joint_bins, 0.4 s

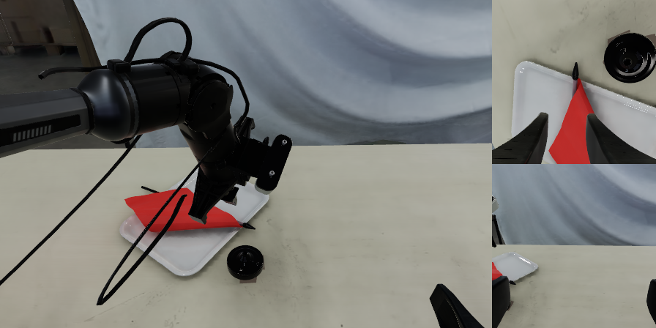R joints 4 1 0 15 10 -11, 184 -266 219, 99 12 -9, 11 -99 -6, 100. L joints -40 123 -107 10 56 71, 416 -25 145, 39 -15 -91, -81 41 -42, 28. Camera 20 -52 482, 81 2 -59, 1 -100 -1

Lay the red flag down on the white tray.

128 128 128 128 128 128 255 128 129 127 128 128 128 72
